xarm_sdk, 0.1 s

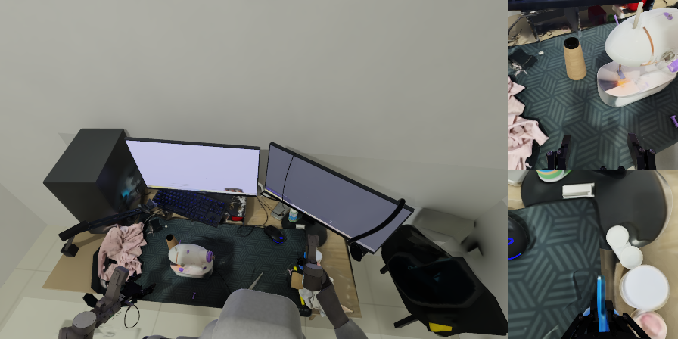R 454 -228 19, 60 -6 -80, -10 -99 -1, 10. L 257 445 125, 75 -31 -59, -37 -93 1, 70. Camera -45 16 1168, 68 3 -73, 8 -100 3
right.set_servo_cartesian([454.1, -227.6, 19.4, -179.5, -37.0, -6.1])
right.set_gripper_position(115)
left.set_servo_cartesian([257.1, 445.4, 124.8, 178.9, -54.0, -20.8])
left.set_gripper_position(850)

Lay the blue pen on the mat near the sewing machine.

right.set_servo_cartesian([454.2, -227.6, 19.4, -179.5, -37.0, -6.2])
right.set_gripper_position(0)
